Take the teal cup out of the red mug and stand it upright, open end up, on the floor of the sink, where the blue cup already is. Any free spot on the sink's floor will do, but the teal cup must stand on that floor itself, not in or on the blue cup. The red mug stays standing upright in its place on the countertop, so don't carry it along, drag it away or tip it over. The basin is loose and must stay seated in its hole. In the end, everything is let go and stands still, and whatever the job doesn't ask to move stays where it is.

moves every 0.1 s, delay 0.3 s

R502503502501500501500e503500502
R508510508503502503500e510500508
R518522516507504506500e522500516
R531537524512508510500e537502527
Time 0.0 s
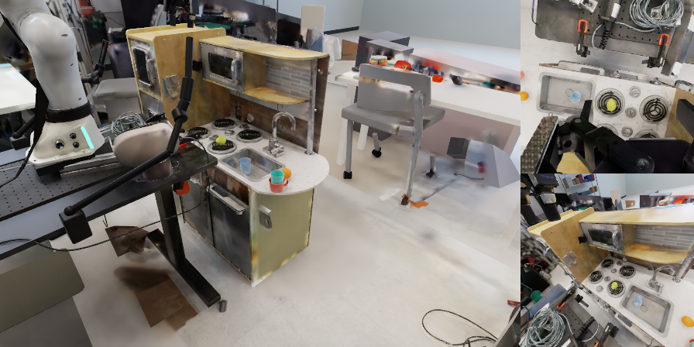C531 R432539557489598485420500559087e355450484

R548552528515511512500e553506537
R566566528517515512500e567512547
R583579523517519510500e578520554
R597592512516523507500e585530558
R576569506510517504500e565527545
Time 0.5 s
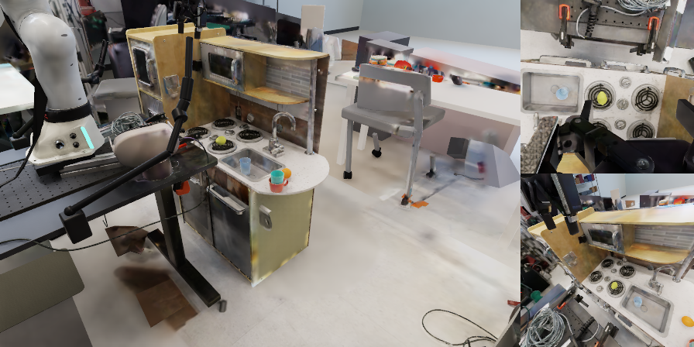C531 R438549562480598498426487565087e363451490

R583577493508518501500e566535544
R591584478506522497500e567544543
R604599455504526493500e572556543
R581578458501519494500e556546532
R580585439496519492500e556554531
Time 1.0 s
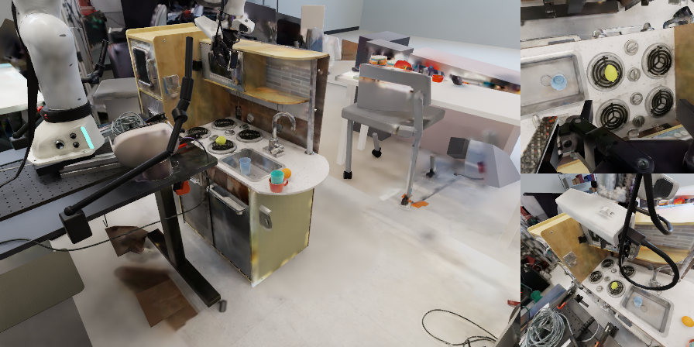C531 R469582562477595522449469580087e388461507

R579585425493520489500e553561529
R562561444495515490500e539547521
R560565426491515489500e539554520
R558563415488515487500e537558517
R556561402486514486500e536562516
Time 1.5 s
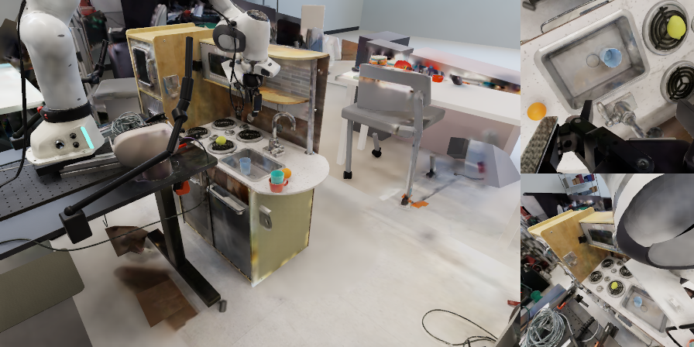C531 R496614537492597523472476593087e407477517

R547556402485512487500e533561512
R537545417486509489500e526554509
R529529445490505492500e518540506
R522515473494502494500e510525505
R518504492498500495500
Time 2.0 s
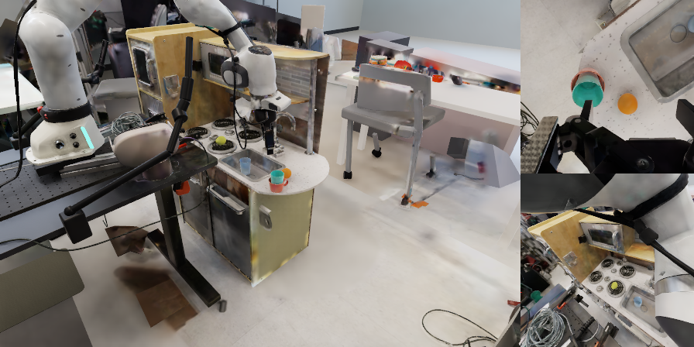C531 R510634506507599508487493599087e418493522

R515498500500499496500
R512496502500499497500
R510497501
R509497500
R507498499
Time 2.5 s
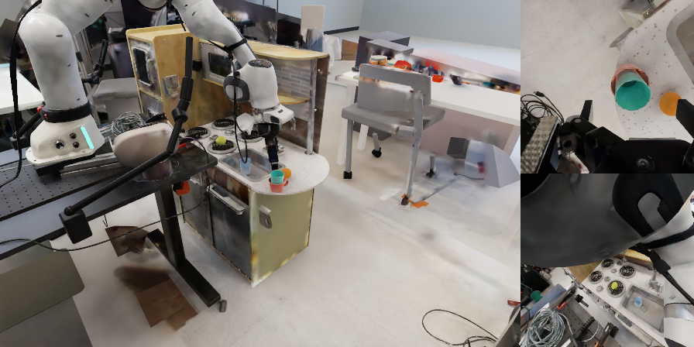C531 R514640496512599501490500600087e422501523

R505500498
R503501498
R501502499
hold
hold
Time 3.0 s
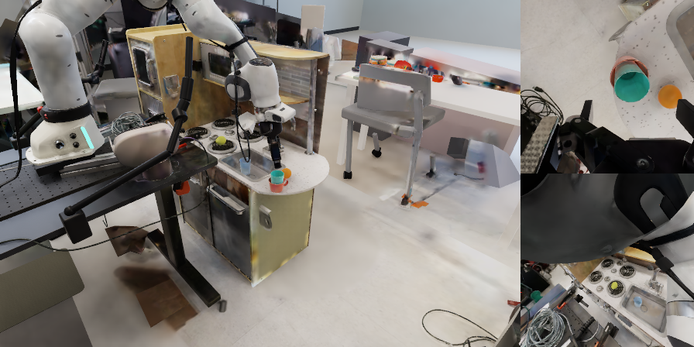C531 R516639496514599502490500599087e422501523

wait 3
R500507501
R501515502
R502524502
R503532503
R504535503
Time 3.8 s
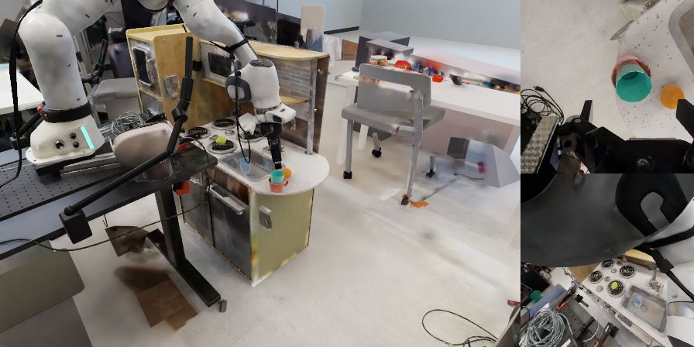C531 R516640496514599501490500599087e422504524

R505534503
R506528502
R506521501
R506513501
R506506501
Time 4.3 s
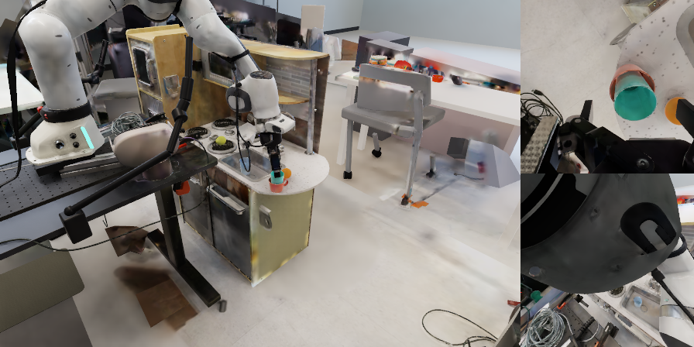C531 R516650497513599500489502599087e424510524

R505502502
R504501502
R503501502
R502501502
hold
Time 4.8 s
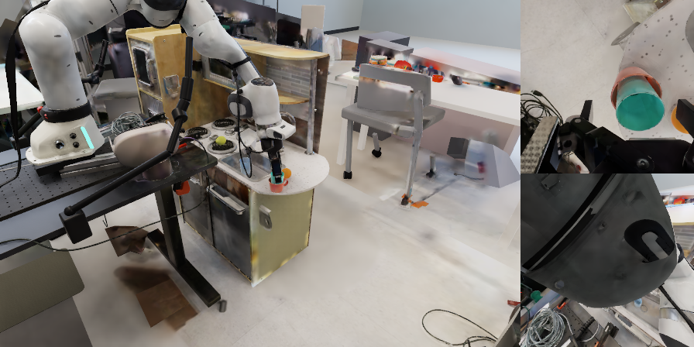C531 R517654497514599499489502599087e426514524

hold
hold
R499498501
R499498502
R498498502
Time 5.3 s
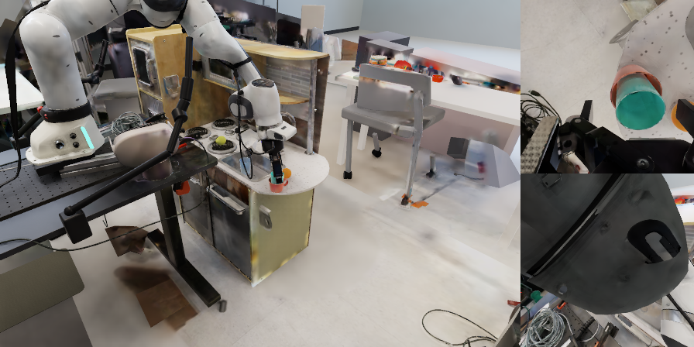C531 R518654497514599501490500599087e426514523

R498498501
R498498501
R498498500
R498498500500500500460
R498498500500500500460
R498499500500500500460
R497499499500500500460
R497500499500500501460
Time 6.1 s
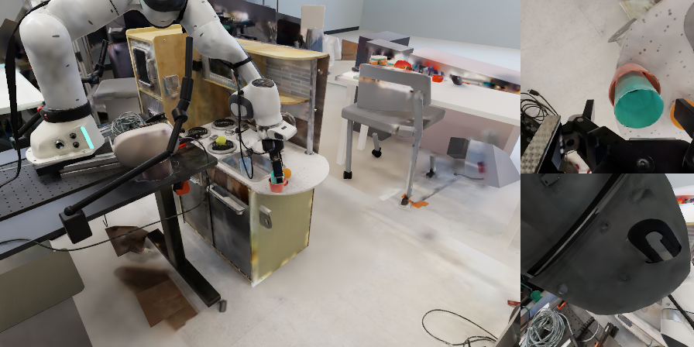C531 R518654497514599502490500599074e426514522

R497500499500500501460
R497500499500500501460
R498500499500500501460
R498500500500500500460
hold
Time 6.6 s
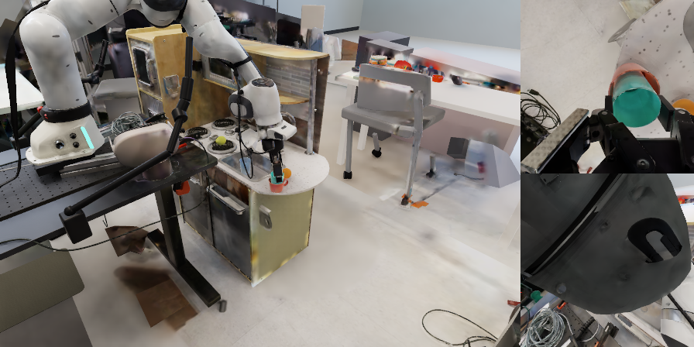C531 R518654497514599502490500599049e426514522

hold
hold
hold
R500496500
R500492500
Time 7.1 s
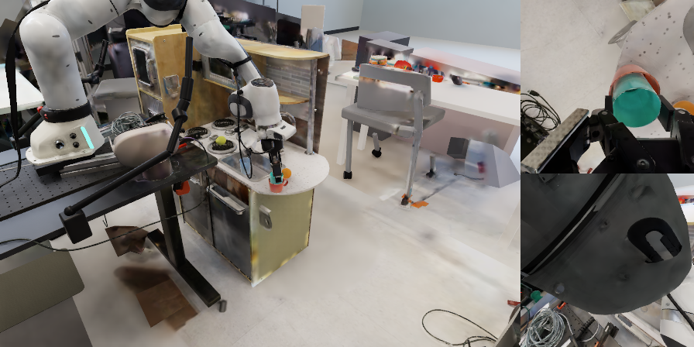C531 R517654497514599502490500599049e426513522

R500485500
R499479500
R498470500
R496464499
R494458499
R492454501
R484456516
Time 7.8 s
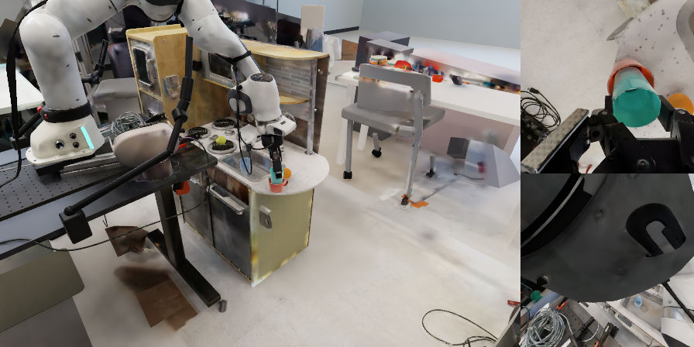C531 R518647497515599502490499599049e424508523

R476460531500501503490
R469473548500502503490
R465485558499502503490
R464495562499503502490
R466500560498503501490
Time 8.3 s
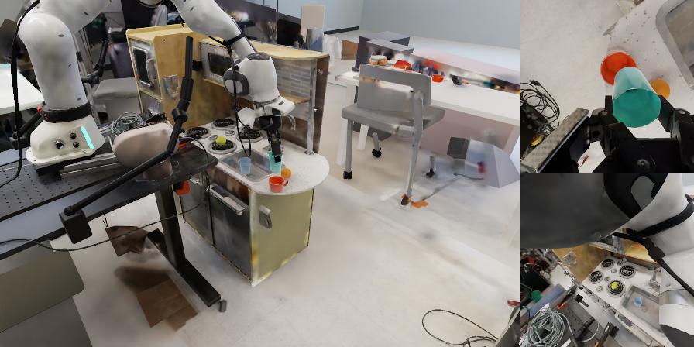C531 R515634502516599503487499599049e419498525

R471510553497504500490
R476520549498504500490
R485534533498504499490
R494546518498504499490
R503547503498505498490
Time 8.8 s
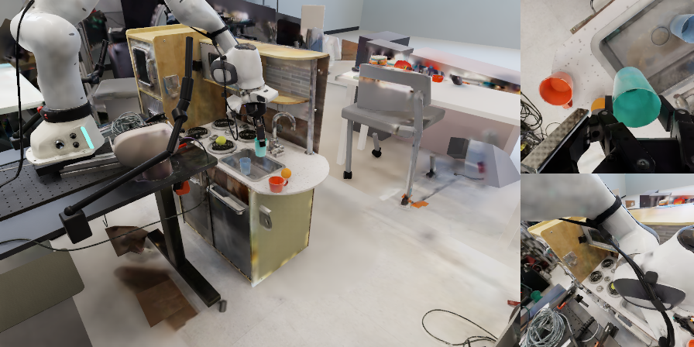C531 R501633527513599504486498599049e408493535

R510545496498505498490
R516532496499504498490
R519520498500503498490
R519511500500503498490
R517507502501502497490
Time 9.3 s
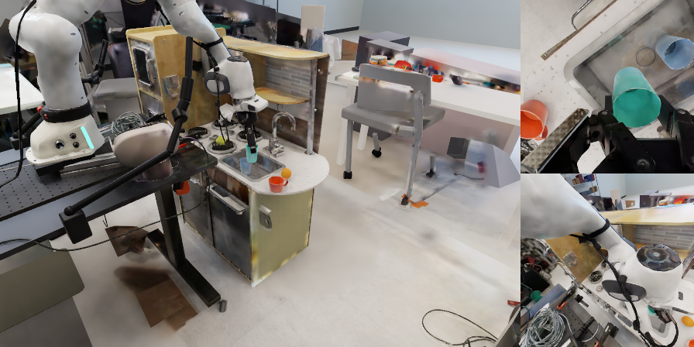C531 R494647534512599501487500599049e408499540

R515506503501502498490
R513506502500502498490
R511506500
R508506499
R505505499
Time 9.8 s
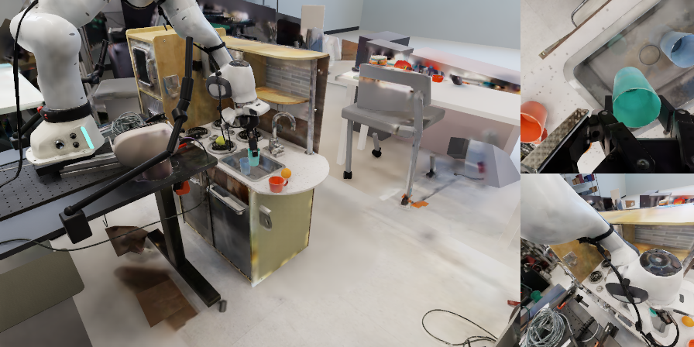C531 R496648534513599502488500599049e409502540

R502502499
hold
R500497499
R500496499
R499497500
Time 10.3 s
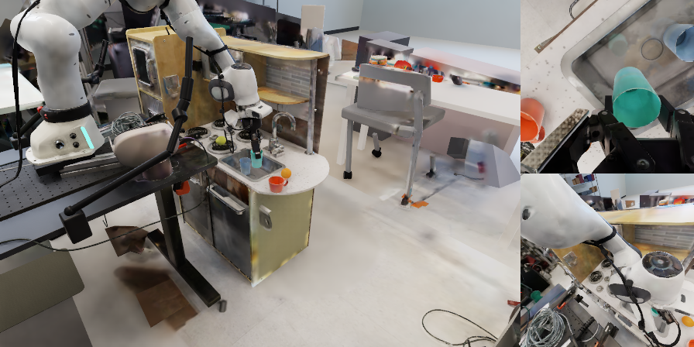C531 R498651534514599502489500599049e410505540

R498498500
R497498501
R497498501
R497498501
R497498500
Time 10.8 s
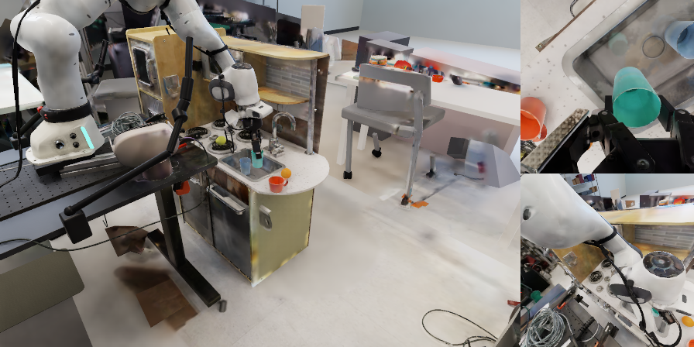C531 R499650534514599501489500599049e410505540

R497499499
R497499498
R497499498
R497499498
R498499499
R498498500
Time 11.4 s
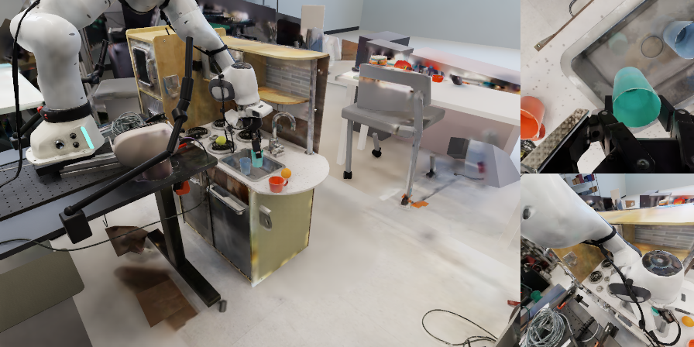C531 R499650534514599501489500599049e410505541

R496508502501504500490
R492518504501508500490
R493532504501513500490
R496544503500516500490
R501549501499513499490
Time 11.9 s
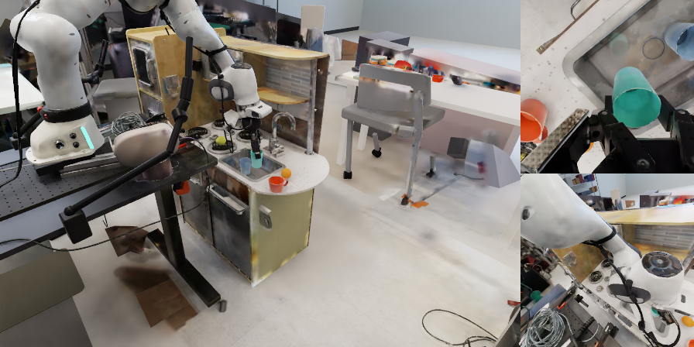C531 R498651534514599501491500600049e410506541

R507551501499508498490
R510547502499504497490
R512542503500502498490
R512534504
R513527504
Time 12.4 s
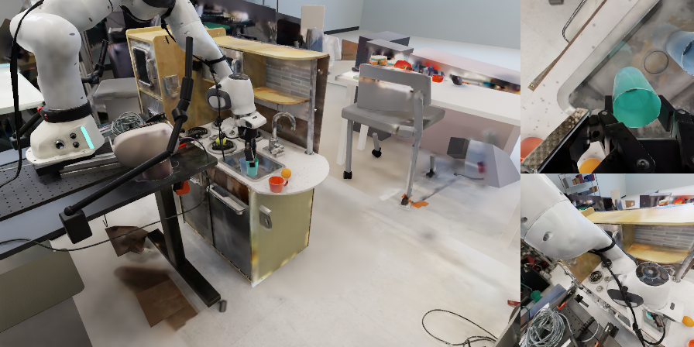C531 R494661534512599499505501600049e411513543

R512520503502501498490
R511515503502501498490
R510513503502501498490
R509512504
R508511504
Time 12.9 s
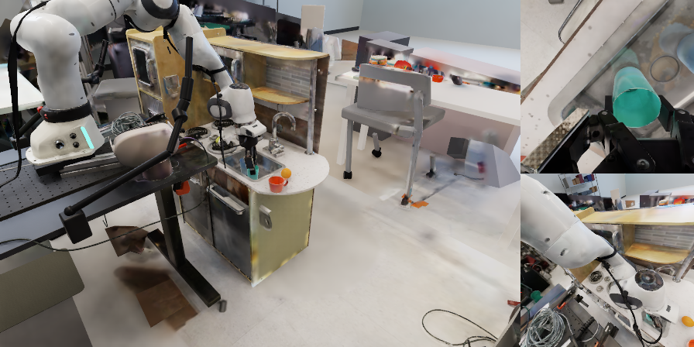C531 R494669534512599497506502600049e412520544

R508512503
R507511502
R505508500
R504505500
R501502501
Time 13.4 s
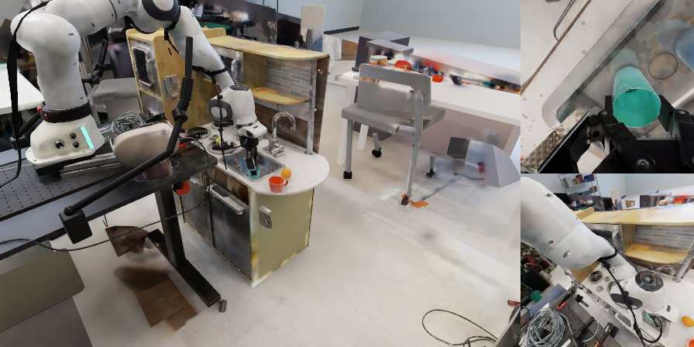C531 R496671535513599499507500600049e413522543

R499503500
R498502500
R498502500
R498502500
R498502500
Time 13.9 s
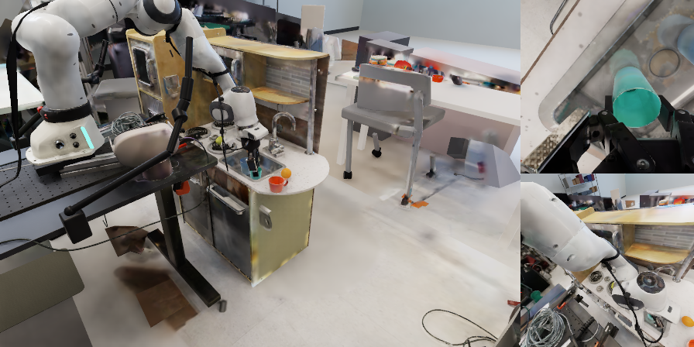C531 R497671534514599499508500600049e414523542

R498502500
R498502500
R498502500
R498502500
R498502500500500500521
R498502500500500500521
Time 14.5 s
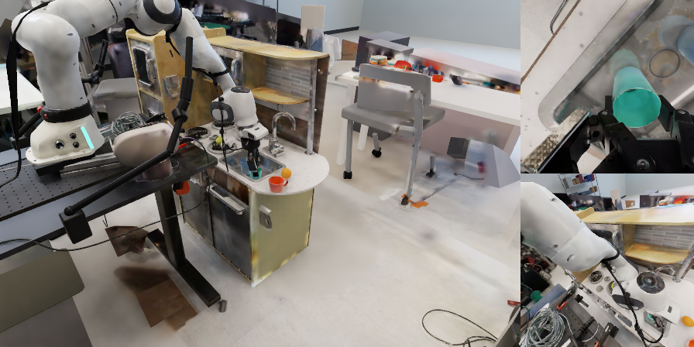C531 R497671534514599499507500600049e414523542

R498501500500500501521
R500499499500500500514
R502486499
R503474500
R500457499
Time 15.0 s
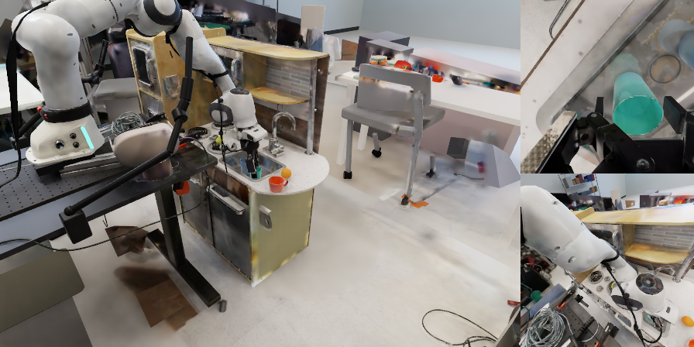C531 R496673534514599499507500600067e414524543

R496442497
R487429492500500501518
R477422490500500503518
R470427489500500504515
R466434489500500505505
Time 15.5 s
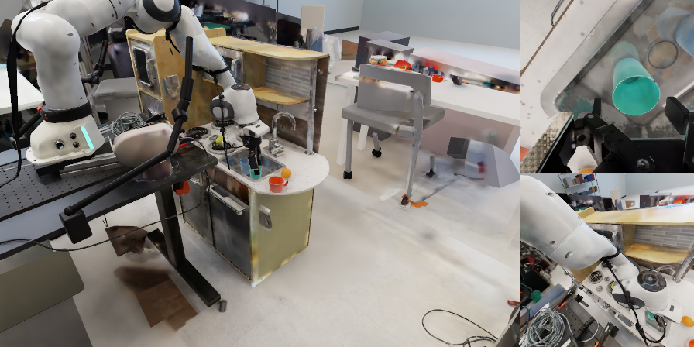C531 R500664534517598499507500600072e412518542

R468453491500500505500
R471470493500500505500
R475483494500500505500
R478489494500499505500
R482491495500499505500
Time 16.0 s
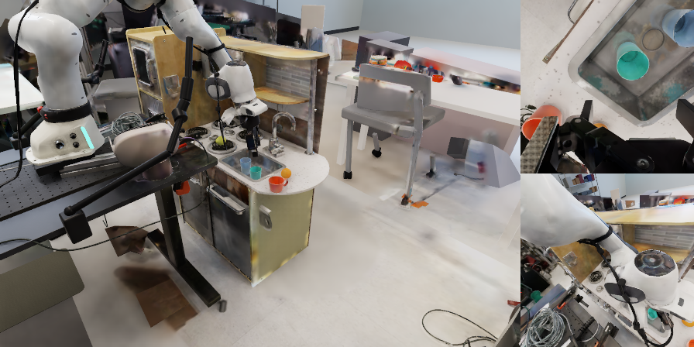C531 R497646532518598499508499600087e407503542

R484490497500499504500
R487489498500500503500
R490491499
R493494500
R497498500
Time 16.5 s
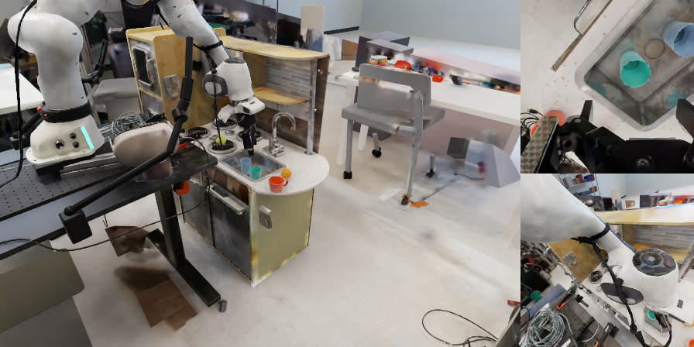C531 R494645530515599499506500600087e406500542

hold
R502503499
R503503499
R503503500
R503503500
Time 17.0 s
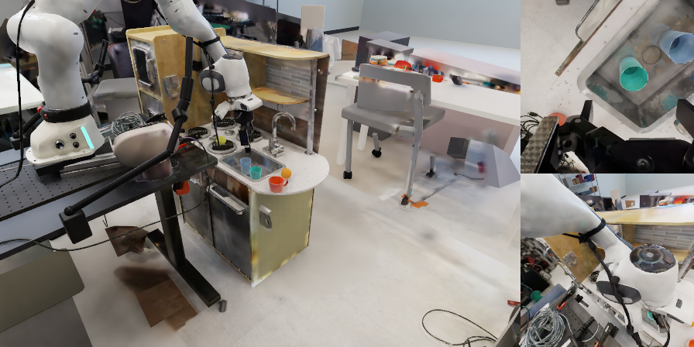C531 R491642531514599499506500600087e404497541

R503503500
R503503500
R503503500
R503503500
R503502500
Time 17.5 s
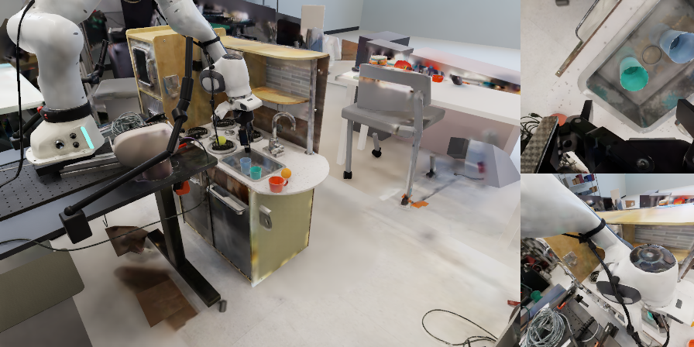C531 R491642530514599499507500600087e404497541

R504502501
R504501501
R503500501
hold
hold
hold
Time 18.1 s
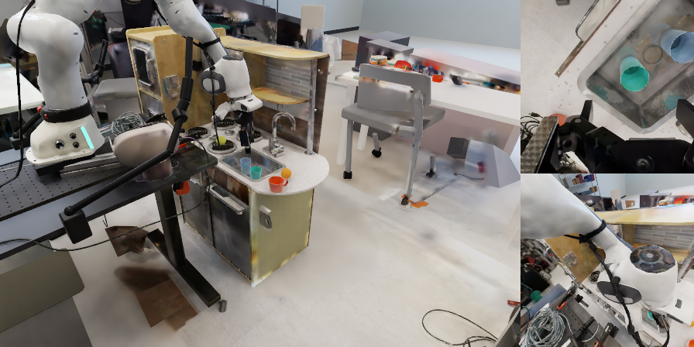C531 R492643531514599499507500600087e405498542

hold
hold
hold
hold
hold
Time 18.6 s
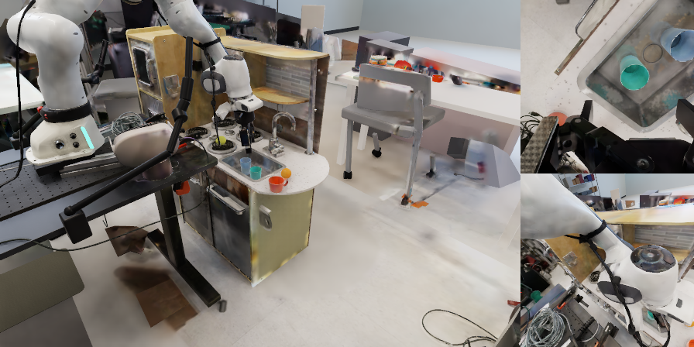C531 R492643531514599499507500600087e405498542

hold
hold
hold
hold
hold
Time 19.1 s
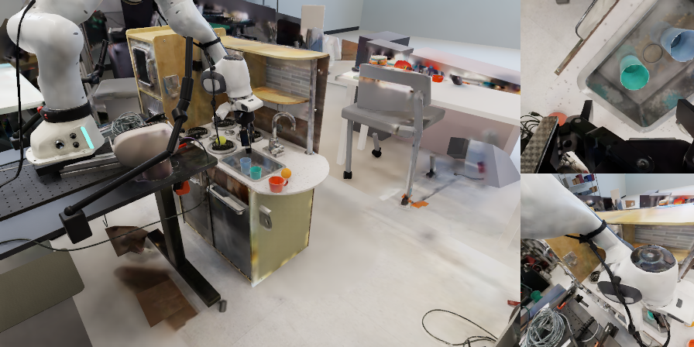C531 R492643531514599499507500600087e405498542

hold
hold
hold
hold
hold
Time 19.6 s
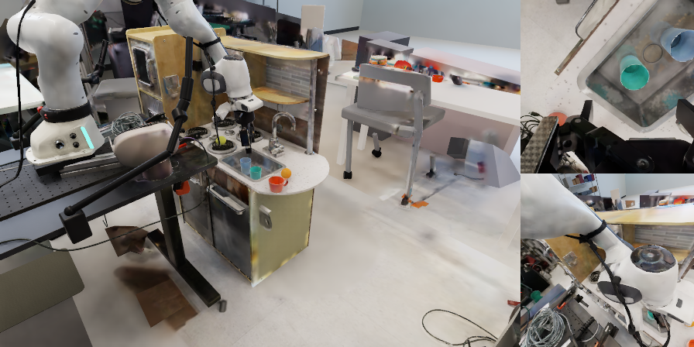C531 R492643531514599499507500600087e405498542

done
